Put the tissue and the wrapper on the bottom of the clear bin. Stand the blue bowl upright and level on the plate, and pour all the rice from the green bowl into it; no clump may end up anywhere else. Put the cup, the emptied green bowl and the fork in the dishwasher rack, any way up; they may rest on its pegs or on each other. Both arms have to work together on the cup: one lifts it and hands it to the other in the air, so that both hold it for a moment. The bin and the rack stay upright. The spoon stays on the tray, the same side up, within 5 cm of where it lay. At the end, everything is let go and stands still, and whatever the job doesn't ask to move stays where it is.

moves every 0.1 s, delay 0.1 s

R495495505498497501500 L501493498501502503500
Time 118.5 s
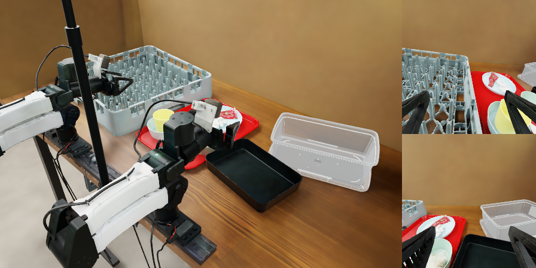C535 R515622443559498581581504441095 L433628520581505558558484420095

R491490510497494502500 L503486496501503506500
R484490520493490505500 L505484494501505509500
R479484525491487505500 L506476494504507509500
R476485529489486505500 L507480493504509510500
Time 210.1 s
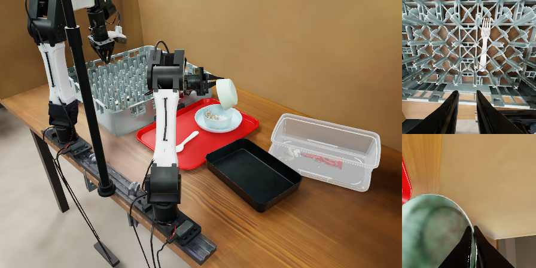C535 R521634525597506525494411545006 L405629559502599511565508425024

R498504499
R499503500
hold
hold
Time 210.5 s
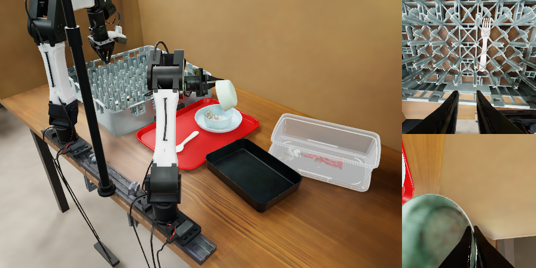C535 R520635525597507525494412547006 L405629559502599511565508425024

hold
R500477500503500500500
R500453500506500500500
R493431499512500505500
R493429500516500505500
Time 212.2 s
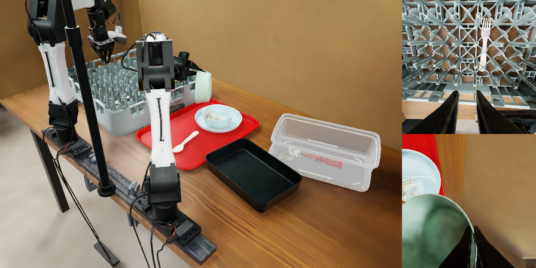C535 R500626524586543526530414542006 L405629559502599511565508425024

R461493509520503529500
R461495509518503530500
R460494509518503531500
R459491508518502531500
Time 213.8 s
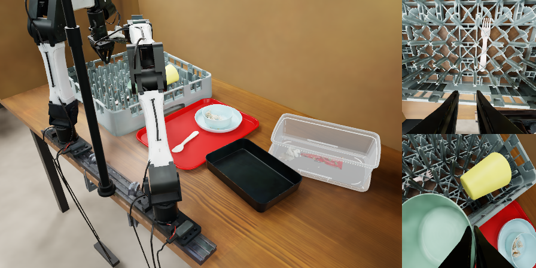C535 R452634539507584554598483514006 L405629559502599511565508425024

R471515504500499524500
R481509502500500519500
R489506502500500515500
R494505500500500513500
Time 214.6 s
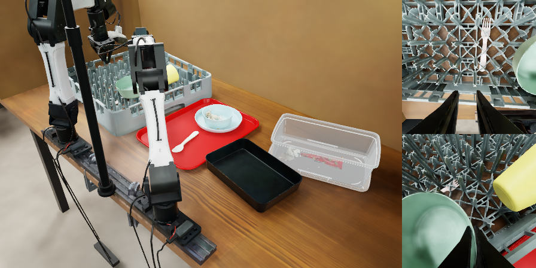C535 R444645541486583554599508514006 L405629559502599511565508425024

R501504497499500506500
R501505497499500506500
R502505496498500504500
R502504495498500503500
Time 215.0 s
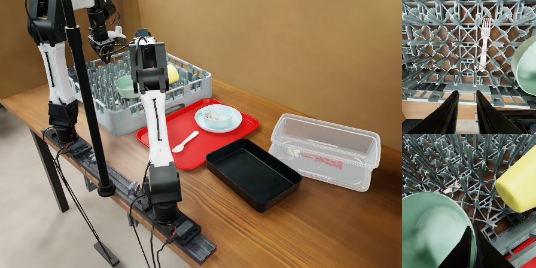C535 R444645541482582554598513514006 L405629559502599511565508425024

R502503496498500502530
R502503496498500502530
R502499498499500502516
R502497499
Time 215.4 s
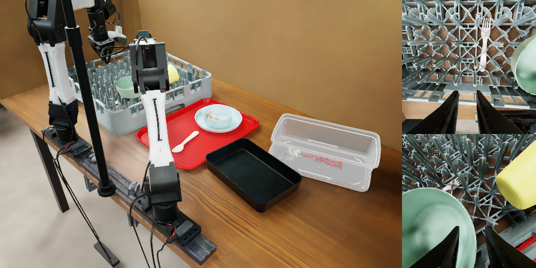C535 R444647540482583553598513514035 L405629559502599511565508425024

R501497499
R500497499
R500497500
R501496500
R501496500
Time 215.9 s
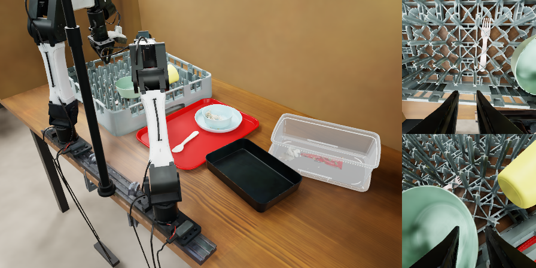C535 R443647540481583552598514514035 L405629559502599511565508425024

R501496501
R502496501
R502496501
R501496501
R500496501
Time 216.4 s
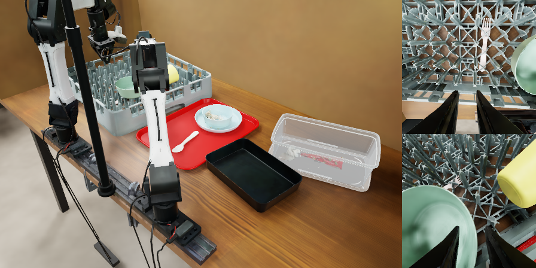C535 R444647540481583552598514514035 L405629559502599511565508425024

R500496500
R500496501
R500496501
R500496501
R500496501
R500496501
R500496501
R500496501
R500496501
R500496501
R500496501
R500496501
R500497501
R500497501
R500497501
R500497501
R500497501
R501483498
R502469494503500500500
R506450491505501501500
R510438489506501501500
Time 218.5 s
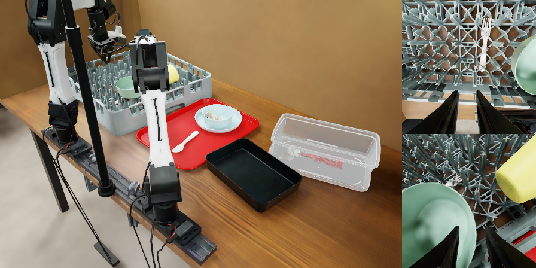C535 R444641537481583552598514514035 L405629559502599511565508425024

R520458484503504499506
R528483482499507498506
R524507483495506497500
R529521481492508496505
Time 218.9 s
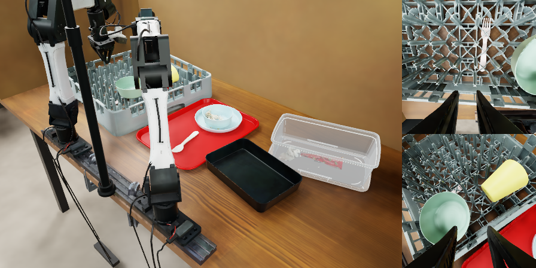C535 R450625533482580558598515511040 L405629559502599511565508425024

R533523479492509495505
R540516477493511495508
R543507477496512495506
R543506477496512495508
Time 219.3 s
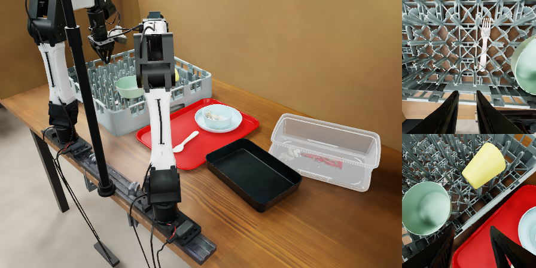C535 R462626527490583555599512500049 L405629559502599511565508425024

R542509477495512495505
R542511478494512495508
R542513477494512495506
R529514483495508496500
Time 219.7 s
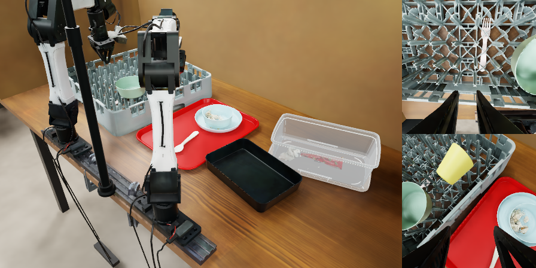C535 R476624520500584555599508487059 L405629559502599511565508425024

R526514483495507496505
R524514484494507496505
R526515484494507496500
R519515487495506497500
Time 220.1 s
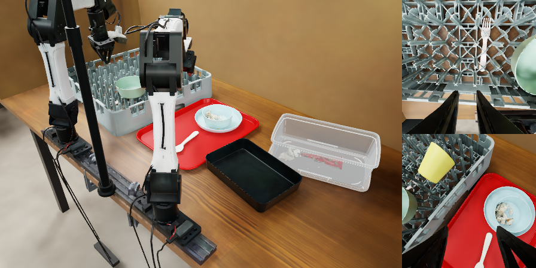C535 R483623517506584554598506480063 L405629559502599511565508425024

R515515488495505497506
R513515488494504498506
R514515489494504498500
R514515489495504498500
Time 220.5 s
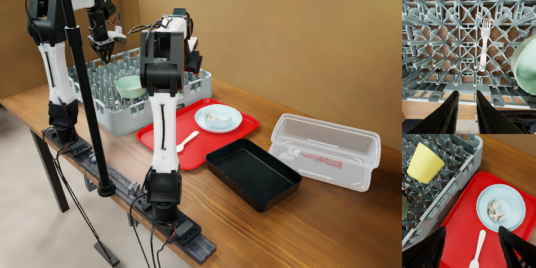C535 R488622515509584553597504476069 L405629559501599511565508425024

R512515490495504498500
R511515490495503498500
R511515491495503498500
R511516490495503498500
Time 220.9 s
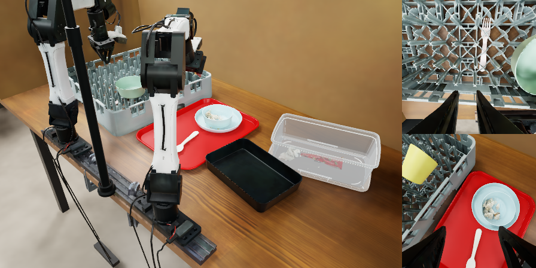C535 R491622513511584553596504474069 L405629559501599511565508425024

R508517491495502498500
R505517492495502498500
R503516494495501498500
R503516495495501499500
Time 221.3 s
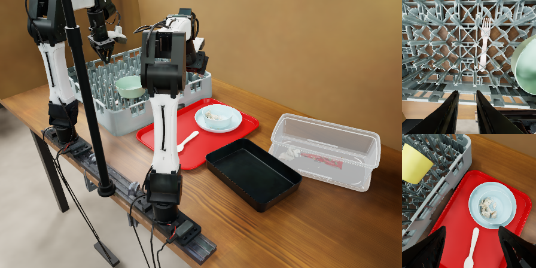C535 R492622512513584552596503472069 L405629559501599511565508425024

R502516495495501499500
R502516495495501499500
R502515496495501499500
R502511498497500499500
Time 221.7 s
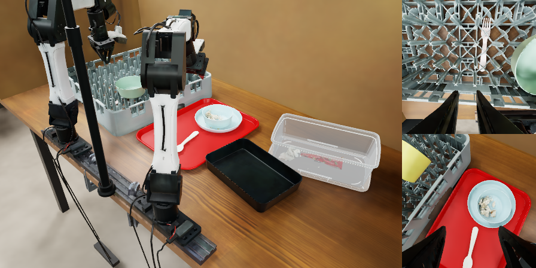C535 R492623511514585550596502472069 L405629559501599511565508425024

R501509500
R500507500
R500504502
R500503502
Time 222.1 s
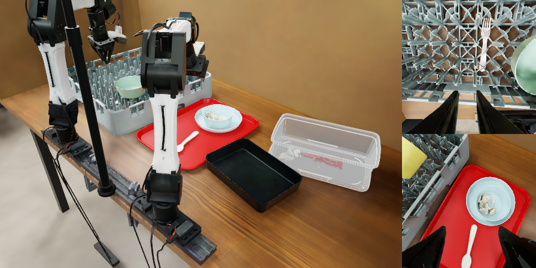C535 R493625510514586549596501471069 L405629559501599511565508425024

R500503502
R500503502
R500503501
R500503501
R500503501
R500503501
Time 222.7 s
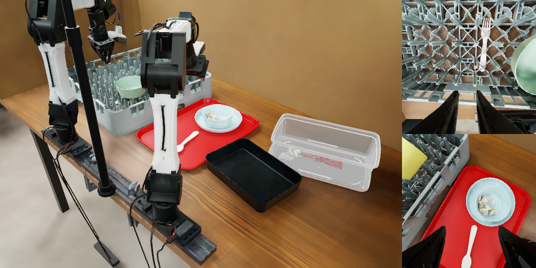C535 R493625511514586549596501471069 L405629559501599511565508425024

R500502500
hold
hold
hold
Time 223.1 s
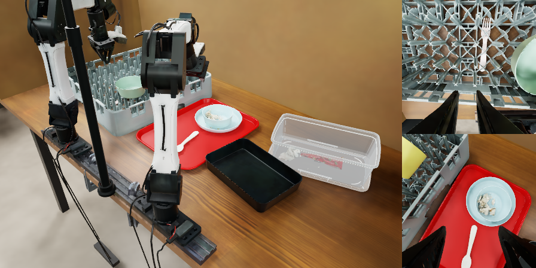C535 R493626511514586549596501471069 L405629559501599511565508425024

hold
hold
hold
hold
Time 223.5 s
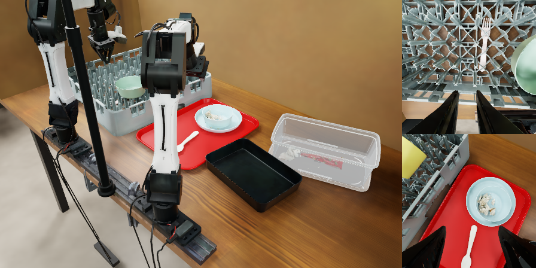C535 R493626511514586549596500472069 L405629559501599511565508425024

hold
hold
hold
hold
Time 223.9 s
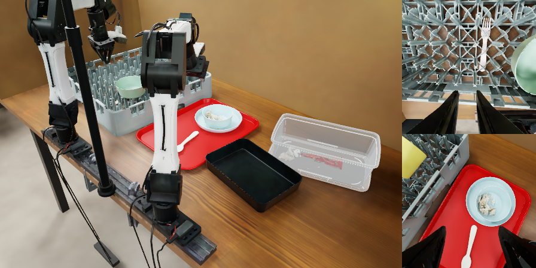C535 R493626511514586549596500472069 L405629559501599511565508425024

hold
hold
hold
hold
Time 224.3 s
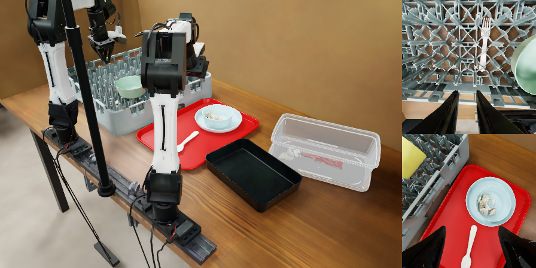C535 R493626511514586549596500472069 L405629559501599511565508425024

done
